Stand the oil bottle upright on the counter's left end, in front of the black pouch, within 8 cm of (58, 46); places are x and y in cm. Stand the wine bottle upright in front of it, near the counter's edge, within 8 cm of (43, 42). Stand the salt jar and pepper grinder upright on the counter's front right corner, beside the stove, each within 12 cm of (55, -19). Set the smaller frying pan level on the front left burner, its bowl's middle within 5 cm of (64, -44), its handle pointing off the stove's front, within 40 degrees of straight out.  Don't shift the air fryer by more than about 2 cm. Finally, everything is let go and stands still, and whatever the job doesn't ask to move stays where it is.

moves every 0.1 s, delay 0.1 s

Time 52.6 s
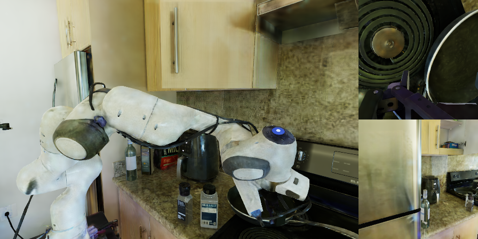C508 R575602392516588545491456589088e446517364

R531512500506503505500
R521508502503502504500
R514507503502502503500
R510507503
R508507504
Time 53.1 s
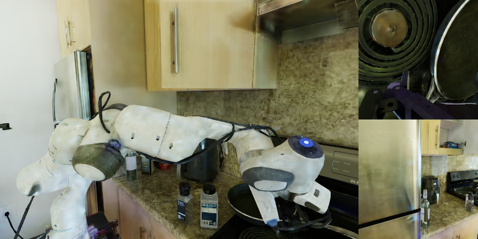C508 R582604390514585550495450586088e454528363

R507508503
R507508504
R505506503
R503503501
hold
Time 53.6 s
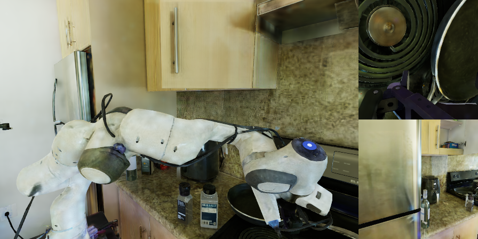C508 R584606392513585550497450586088e456530364

R500498498
R499497498
R498498499
R498499500
R498500501
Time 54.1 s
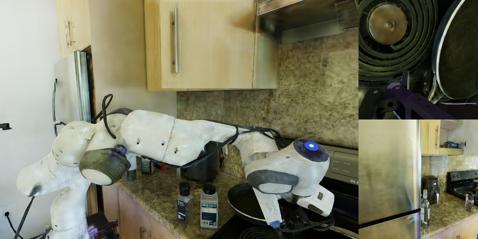C508 R585606391513585551497449586088e457531364

R498500501
R498500501
R498500501
R498500501
R498507504499499500460
R498515508499499500460
R500524513499499499460
R503530516500500499460
R506533517500500498469
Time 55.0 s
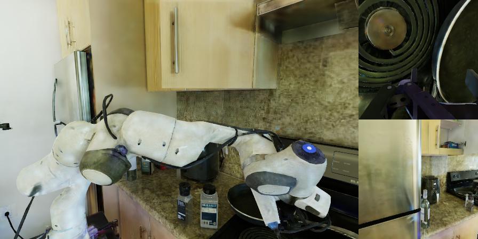C508 R584610394511586550496450586058e458532365

R508534517500501498478
R509529514500501498487
R509524511
R508515506
R507509502
